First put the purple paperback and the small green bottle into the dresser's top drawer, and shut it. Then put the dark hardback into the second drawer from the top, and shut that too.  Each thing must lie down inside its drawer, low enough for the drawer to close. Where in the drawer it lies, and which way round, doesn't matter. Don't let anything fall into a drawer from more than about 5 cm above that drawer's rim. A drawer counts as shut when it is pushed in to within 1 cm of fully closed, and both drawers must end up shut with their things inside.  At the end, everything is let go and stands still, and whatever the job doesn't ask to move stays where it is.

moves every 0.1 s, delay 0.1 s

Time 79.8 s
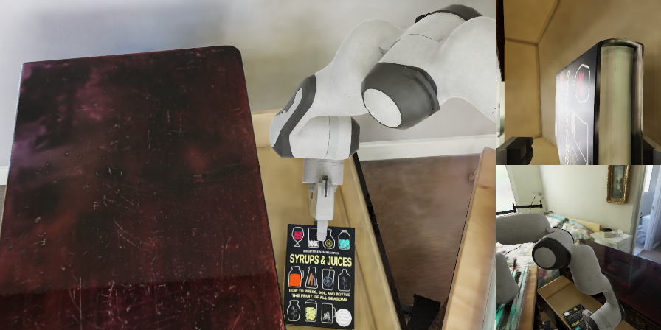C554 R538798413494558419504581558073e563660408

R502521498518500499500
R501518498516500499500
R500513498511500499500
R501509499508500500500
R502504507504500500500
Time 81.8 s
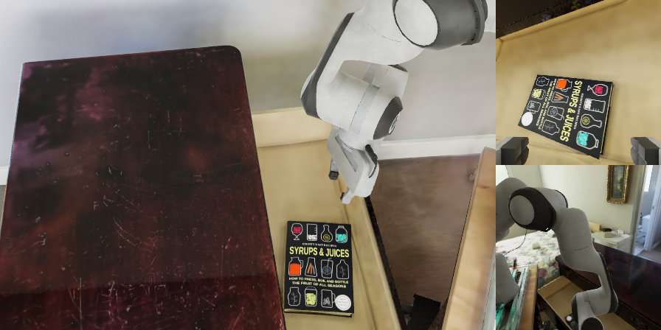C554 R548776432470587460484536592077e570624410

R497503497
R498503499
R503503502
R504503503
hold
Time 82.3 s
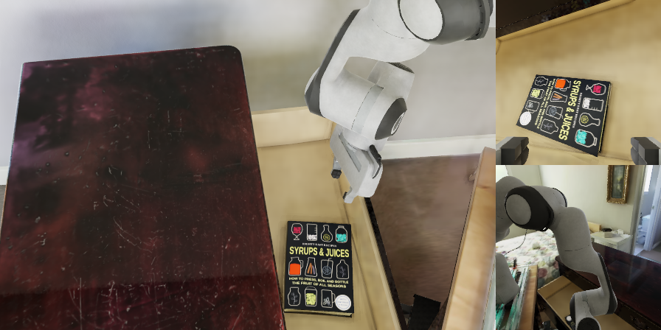C554 R548776432469587461484535592077e571623410

R498501499
hold
hold
hold
hold
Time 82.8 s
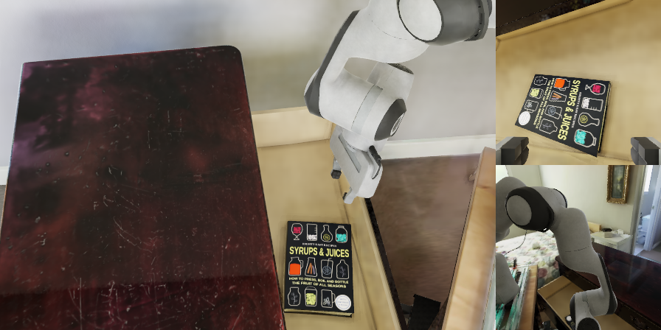C554 R548776432469587462484535592077e571624410

hold
R506497503502501503500
R512494506504502506500
R521491512506505512500
R526491516507507515500
R529497518508508516500
R529501516508507516500
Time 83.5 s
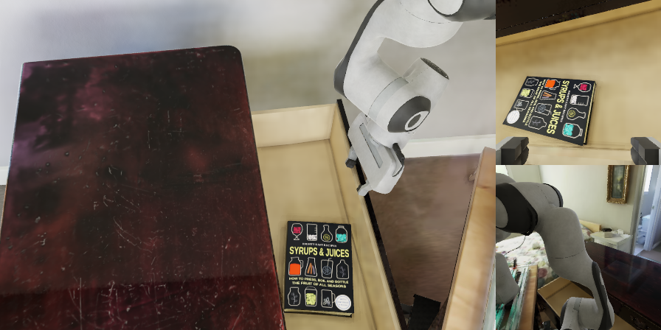C554 R558774438453584473487523596077e582622417

R523509514507505517500
R520516513506504519500
R512527512506502519500
R507532510506500518500
R498534508505499515500
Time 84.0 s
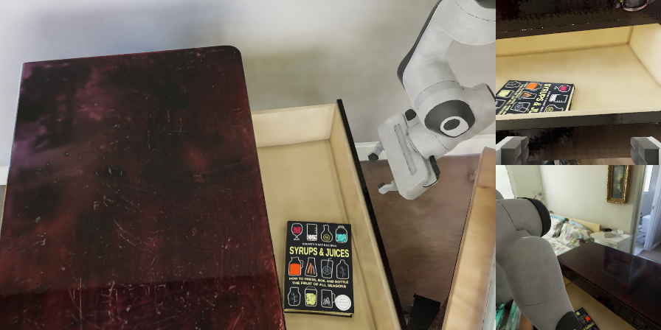C554 R569781444427567487489508599077e601632427

R494532507505500513500
R491524505503500507500
R490517502
R490506501
R493501501
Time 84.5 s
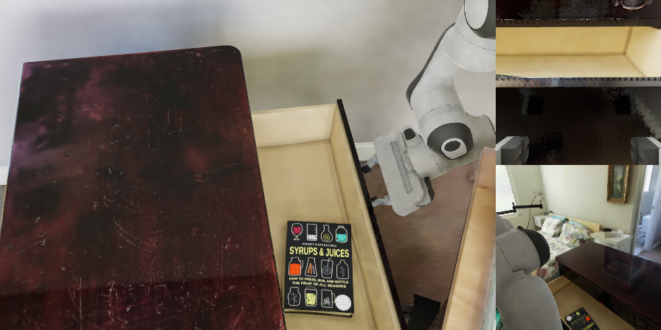C554 R566794446418557490488501599077e606648430

R497500500
R498500500
R495500500
R493500500
R492500500
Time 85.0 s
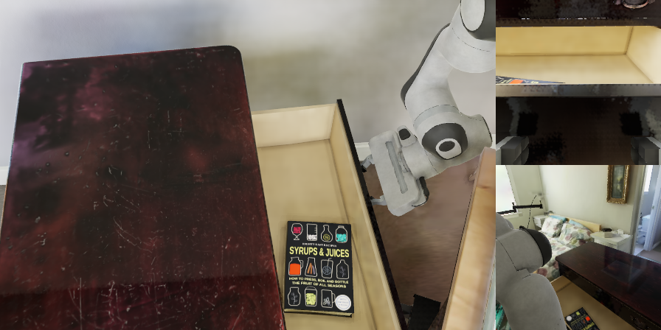C554 R564794446418557490488501599077e605649430

R488500499
R483500498
R479500498
R474500497
R472500497
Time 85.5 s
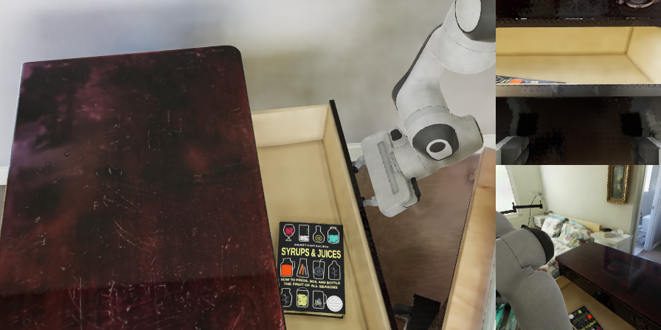C554 R558794445419557490488500599077e602649429

R469500496
R468500496e480502494
R467500496e480503494
R467500496
R468500496
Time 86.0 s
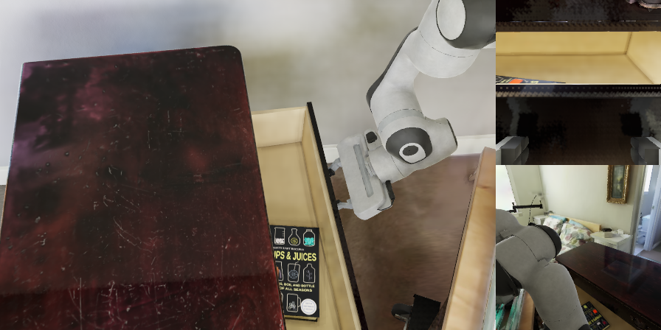C554 R544794443419557490488500599077e594650427

R469500496
R469500496
R468500496
R467500496
R467501496
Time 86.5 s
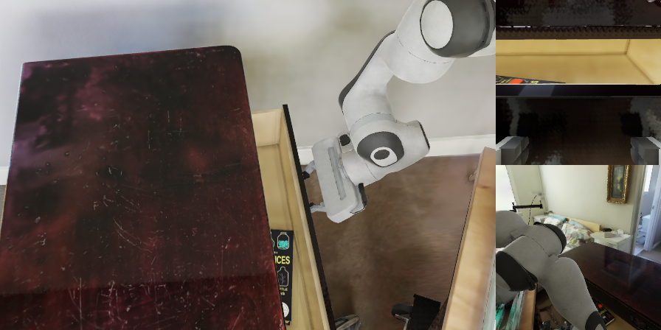C554 R529794442419557490488500599077e588652425

R468501496
R468501496
R469501496e481505490
R469501496e480505489
R473501497
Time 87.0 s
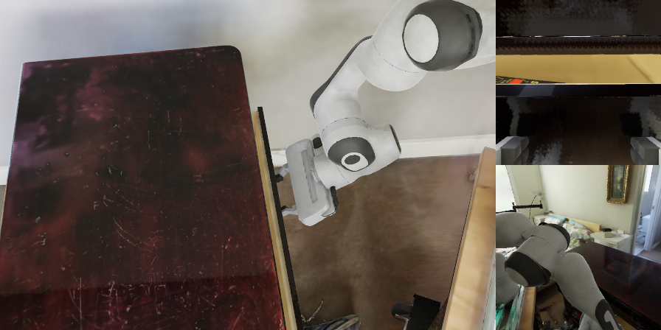C554 R514794440418557490488501599077e581654422

R476501497
R483501498
R486500499
R488500500
R488500500
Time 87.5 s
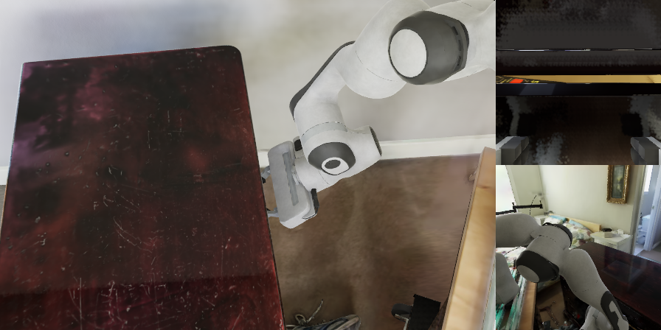C554 R505794438419557490488501599077e575657418

R488500500
R490500500
R491500500
R492500500
R492500500e492501494
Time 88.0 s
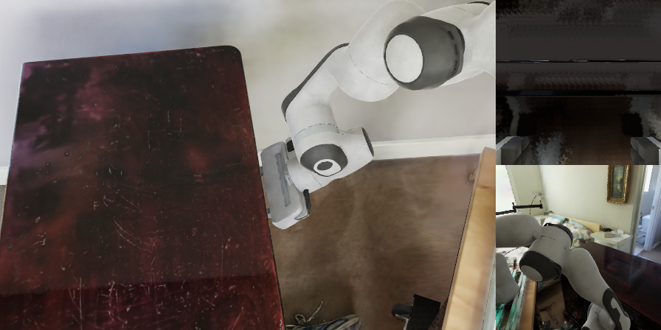C554 R501794438419557490488501599077e573658417

R491500500e491501494
R493500500
R496499500
hold
hold
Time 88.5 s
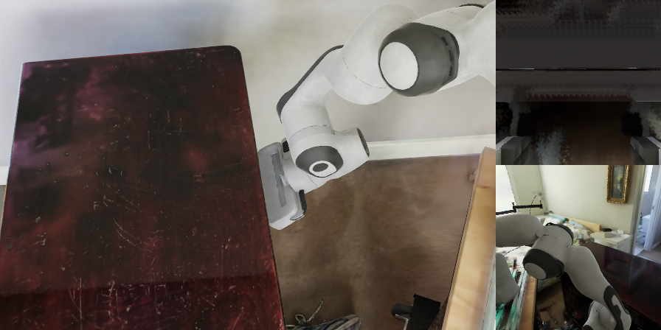C554 R499794438419557490488501599077e571658415

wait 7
R510497502
R522495504
R534491505
R535488503
R520492500
R519487499
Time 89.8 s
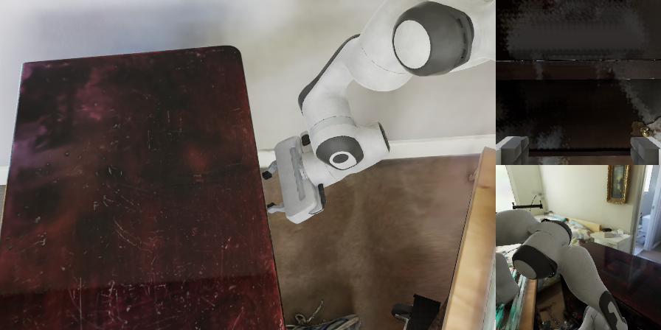C554 R510790440418556491489500599077e577651419

R524482500
R529477502
R524479503
R512493498e500488499
R504500496e494496496
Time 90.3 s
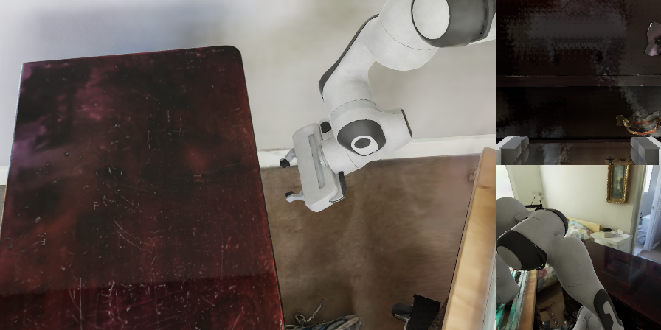C554 R519782441418556491489500599077e582642422

R501502498
R502502499
R504501501
R504501500
R502501499
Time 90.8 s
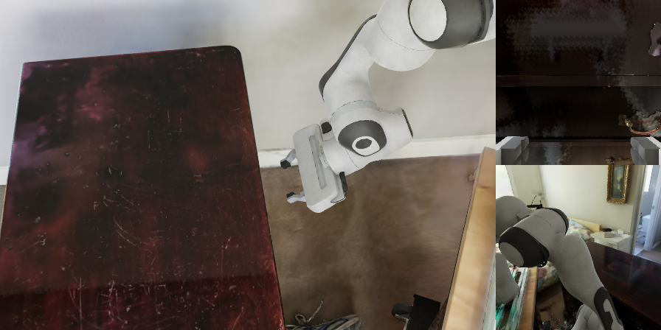C554 R519782441418557490488500599077e580641421

hold
hold
hold
hold
hold
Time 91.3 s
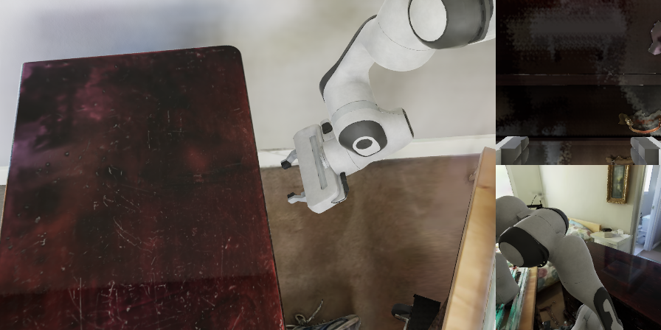C554 R519782440418557490488500599077e580641421

hold
hold
hold
hold
hold
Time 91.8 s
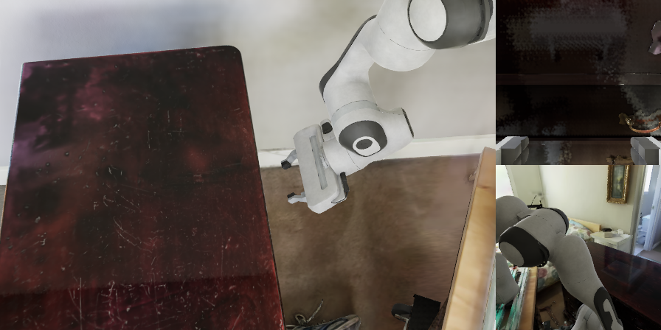C554 R519782440418557490488501599077e580641421

hold
hold
hold
hold
hold
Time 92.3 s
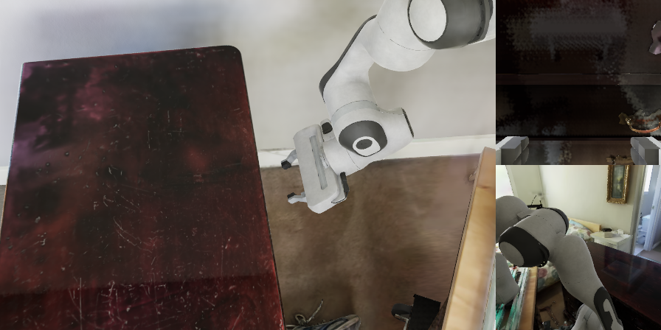C554 R519782440418557490488501599077e580641421

done
